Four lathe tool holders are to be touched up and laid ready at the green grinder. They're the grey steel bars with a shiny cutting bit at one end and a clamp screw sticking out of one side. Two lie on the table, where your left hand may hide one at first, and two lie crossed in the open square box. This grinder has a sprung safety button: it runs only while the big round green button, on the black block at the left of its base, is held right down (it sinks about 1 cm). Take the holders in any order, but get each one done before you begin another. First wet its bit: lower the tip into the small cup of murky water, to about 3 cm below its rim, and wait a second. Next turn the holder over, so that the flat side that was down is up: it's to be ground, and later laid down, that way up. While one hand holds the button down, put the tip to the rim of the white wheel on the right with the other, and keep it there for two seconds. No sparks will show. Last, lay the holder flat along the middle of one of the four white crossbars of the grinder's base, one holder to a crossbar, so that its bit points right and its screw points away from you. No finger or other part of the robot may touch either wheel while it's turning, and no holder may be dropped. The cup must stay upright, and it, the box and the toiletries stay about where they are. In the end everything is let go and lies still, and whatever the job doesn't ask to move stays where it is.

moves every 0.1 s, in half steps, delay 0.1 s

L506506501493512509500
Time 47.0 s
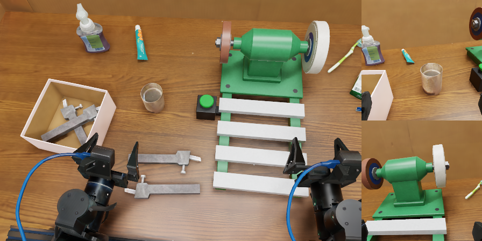C566 R565665312502502600599513497094 L454668314523508597597505476093

L512514502486524516500
L522516501481534523500
L538500495485546524500
L544490494489550526467
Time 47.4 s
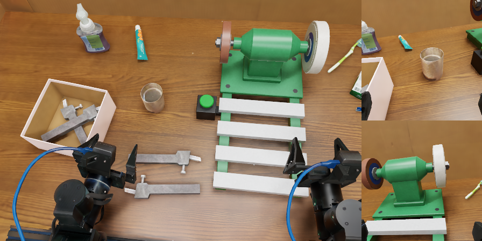C566 R565665312502502600599513497094 L453674315528522594595509470093

L542492495489552526467
L542492495489552528484
L538492497491552527500
L536488499493552527500
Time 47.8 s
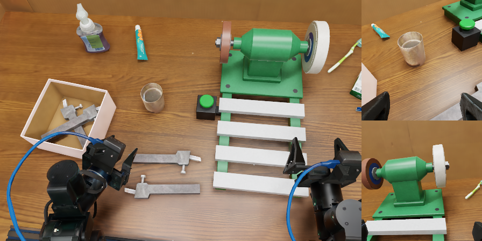C566 R565665312502502600599513497094 L457678314543539581585513449061

L532490502493550527500
L531488504495548527500
L527488507497546527500
L527490507497546525500
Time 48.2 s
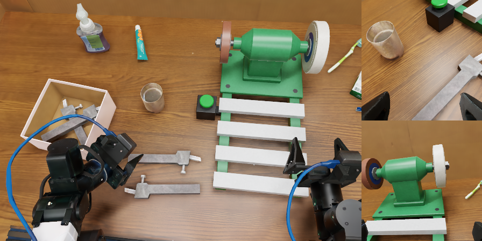C566 R565665312502502600599513497094 L460681314554557562567515427060

L527492509497546525500
L530494510497548525500
L530494512497548525500
L528498513495546525500
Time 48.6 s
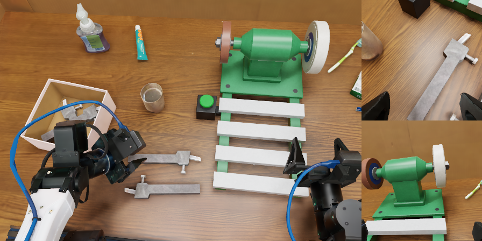C566 R565665312502502600599513497094 L463684313558569543550512414060

L524502515495544525500
L520506518495542527500
L518510516495542527500
L516514516495542527500
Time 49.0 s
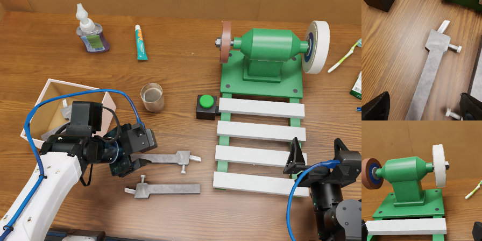C566 R565665312502502600599513497094 L467687313556580521528506404060

L514516516493540525500
L508510517498528518500
L504508518502522512500
L502508514503518510500
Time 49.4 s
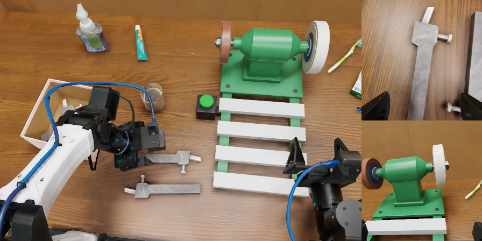C566 R565665312502502600599513497094 L469690313549587506510501400060

L503510512501516508500
L505510509499516508500
L505510511499514508500
L505510511499514506500
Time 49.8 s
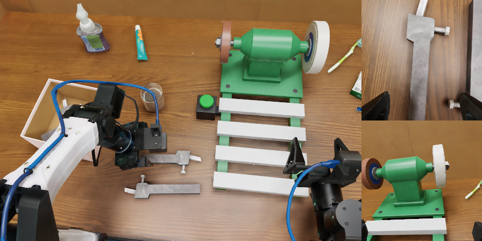C566 R565665312502502600599513497094 L468694314544590499502498400060

L503508512501512506500
L505502511502508504500
L505496511504506501500
L505494511
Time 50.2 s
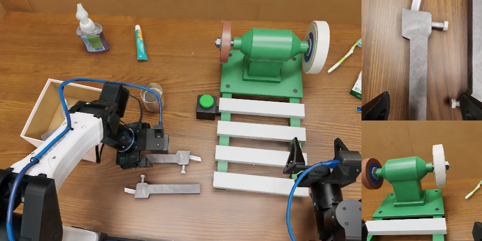C566 R565665312502502600599513497094 L468695313542591496498497400060

L505492511
L505492511
L505492511
L505496507
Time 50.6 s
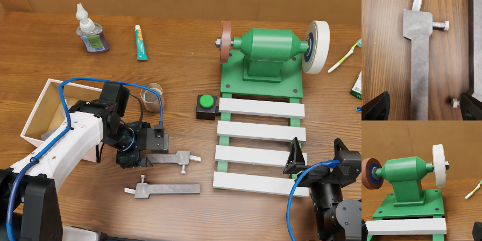C566 R565665312502502600599513497094 L468695314542591497497498400060

L504498503
hold
hold
hold
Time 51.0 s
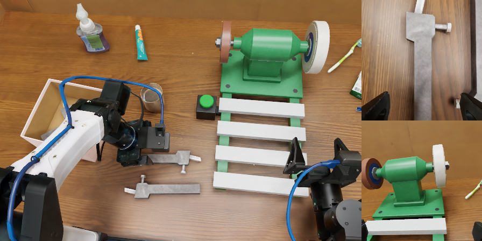C566 R565665312502502600599513497094 L469694315542591498497499400060

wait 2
L499526494
L500550486498500500500
L497550480
L496556470490500501500
